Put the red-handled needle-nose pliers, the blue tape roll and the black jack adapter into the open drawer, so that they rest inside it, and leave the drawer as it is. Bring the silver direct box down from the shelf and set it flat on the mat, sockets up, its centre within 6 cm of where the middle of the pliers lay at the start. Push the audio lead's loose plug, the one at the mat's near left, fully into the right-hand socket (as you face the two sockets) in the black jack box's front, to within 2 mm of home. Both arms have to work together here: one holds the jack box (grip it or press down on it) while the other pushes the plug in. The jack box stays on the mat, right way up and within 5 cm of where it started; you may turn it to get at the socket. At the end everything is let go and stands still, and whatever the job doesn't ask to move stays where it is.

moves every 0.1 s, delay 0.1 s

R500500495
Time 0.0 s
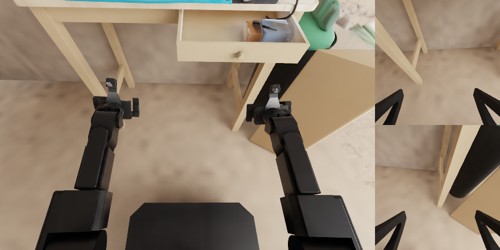C560 R573629349506553585599486501099e580606231 L439625351489551586599512505099e435605233

R500503488
R500502486
R500503483
R500503488
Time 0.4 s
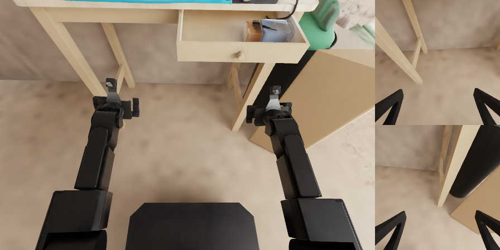C560 R573629347506553585599486501099e580606230 L439625351489551586599512505099e435605233

R500502493
R501501496
R501502496
R501502496
R501502496
R501502496
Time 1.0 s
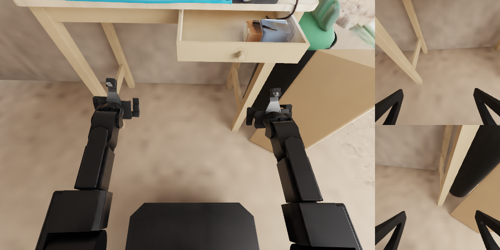C560 R573629346506553585599486502099e580606228 L439625351489551586599512505099e435605233

R501501498
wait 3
R500493500e500493500 L500493500e500493500
R500486500e500486500 L500486500e500486500
R500480500e500479500 L500479500e500479500
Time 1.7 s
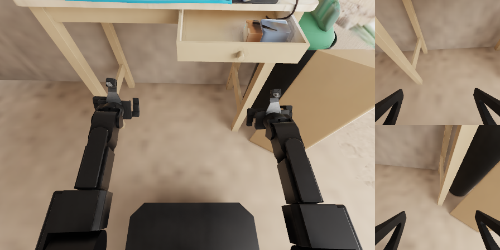C560 R573629345506553585599486501099e580605227 L439625351489551586599512505099e435605233

R500474500e500473500 L500473500e500473500
R500469500e500469500 L500469500e500469500
R500466500e500465500 L500465500e500465500
R500462500e500461500 L500461500e500461500
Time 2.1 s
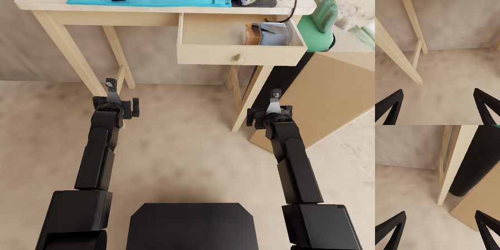C560 R571628340507553584599486500099e577605223 L437625348490551585599512504099e432605230

R500460500e500457500 L500457501e501458500
R500460501e499454500 L500457501e501454500
R499461501e498450500 L499458501e501450499
R498461501e497446500 L499458501e501446499
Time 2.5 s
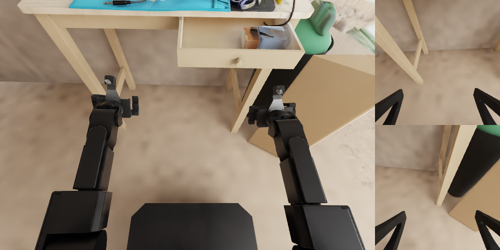C561 R572629340507554584599486500099e579610223 L438626347490552585599512505099e433609229

R499460501e496442500 L499457501e502442498
R498460502e495439499 L499456501e503438498
R497460502e493435500 L499455502e505435498
R497466503e493438499 L499462502e506438498
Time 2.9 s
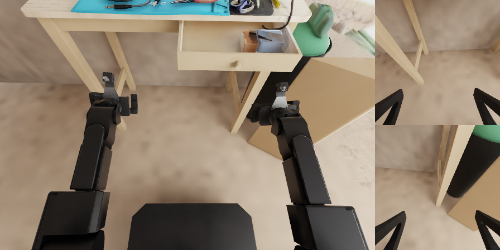C560 R574622344508554584599486499099e581605227 L439619352490552585599512504099e432605235

R496472503e492442499 L499469503e507441498
R497471502e491438499 L499468502e507438497
R497474502e491441499 L499472501e507441497
R497470502e491437499 L499467502e507437497
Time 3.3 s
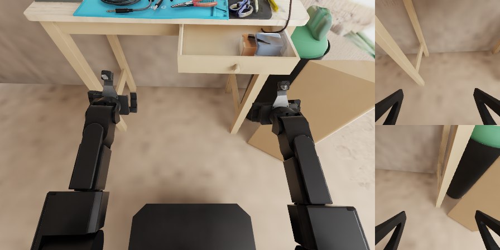C560 R575621343507553584599486500099e583605226 L440618349489551585599512505099e434605232

R497473502e491440499 L499471501e507440497
R497469502e491436499 L499466502e507436497
R497472502e491439499 L499470501e507439497
R497475503e491442499 L499472502e507442497
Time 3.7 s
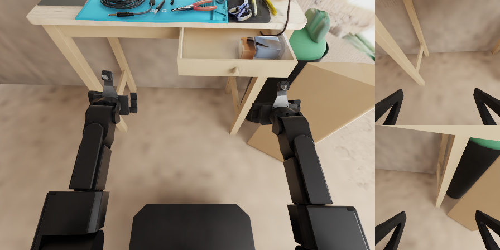C560 R574619341508554584599486499099e581603224 L439616349490552585599512504099e432603232

R497471502e491438499 L499468502e507438497
R498474502e491441499 L498471501e507441497
R497470502e491437499 L499467502e507437497
R498473502e491440499 L498471501e507440497
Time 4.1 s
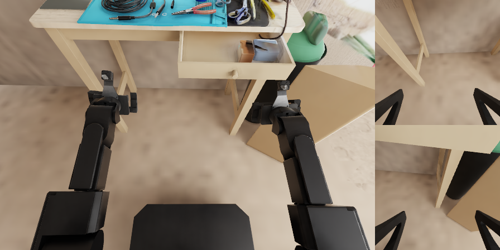C560 R570619341508553584599486499099e577604224 L435616349490551585599512504099e428603232

R497470502e491436499 L499466502e507436497
R497473502e491439499 L498470501e507439497
R497475503e491442499 L499472502e507442497
R497471503e491438499 L499468502e507438497
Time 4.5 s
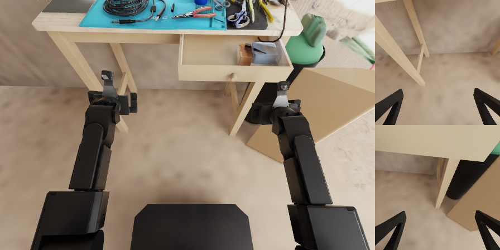C560 R569619344508553585599486499099e576604227 L433616351490551585599512505099e427603234

R497474502e491441499 L498471501e507441497
R497470502e491437499 L499467501e507437497
R497474502e491440499 L498471501e507440497
R497470502e491436499 L499466502e507436497
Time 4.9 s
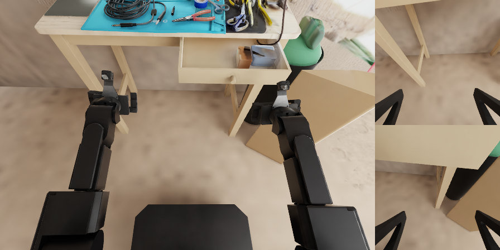C560 R575619345508553584599486500099e583604228 L440616352490551585599512505099e434603235

R497473502e491439499 L498470501e507439497
R497476502e491442499 L499472502e507442497
R497472502e491438499 L498469502e507438497
R497474502e491441499 L498472501e507441497
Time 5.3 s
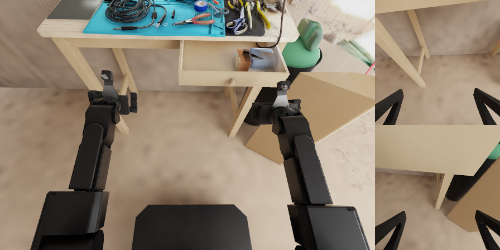C560 R575620344509553585599486499099e582605227 L440617352490551586599512504099e433605235

R497470502e491437499 L498467501e507437497
R497474502e491440499 L498471501e507440497
R497470502e491436499 L498467502e508436497
R497473502e491439499 L498470501e507439497
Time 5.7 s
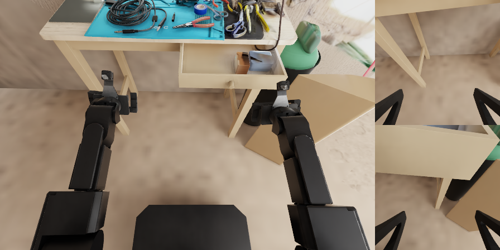C560 R572622343508553584599486499099e579607226 L437619351490551585599512504099e430606234

R497476503e491442499 L498472502e507442497
R497472502e491438499 L498469502e507438497
R497474502e491441499 L498472501e507441497
R497470502e491437499 L498467501e507437497
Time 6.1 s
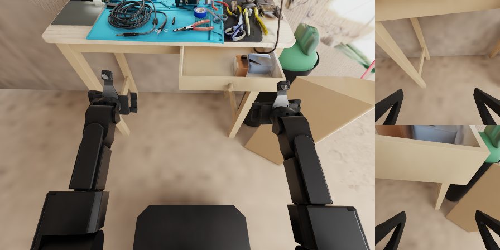C559 R574618345508553585599486500099e582603228 L439615352489551585599512505099e433602235

R497474502e491440499 L498471501e507440497
R497470502e491436499 L498467502e508436497
R497473502e491439499 L498470501e507439497
R497476502e491442499 L498472502e507442497
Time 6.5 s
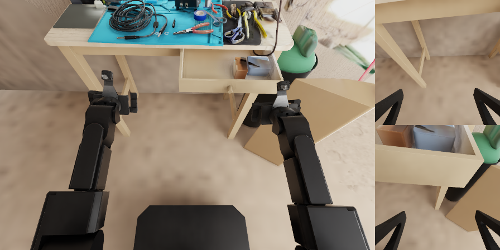C560 R574620344508553584599486500099e582605227 L439617351490551585599512505099e432604234

R497474502e491440499 L498471502e507440497
R497476502e491443499 L498474501e507443497
R497479502e491446499 L498477501e507446497
R497482502e491449499 L498480501e507449497
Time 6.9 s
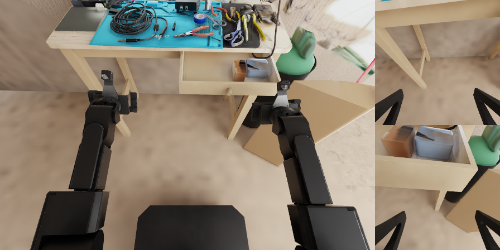C560 R580623343508552585599486499099e587608226 L445620351490550586599512504099e438607234

R498485501e492452499 L498483500e507452497
R498486501e493454500 L499484499e507455497
R497486500e493457500 L499484499e507457497
R497485500e493460499 L499484500e506460498
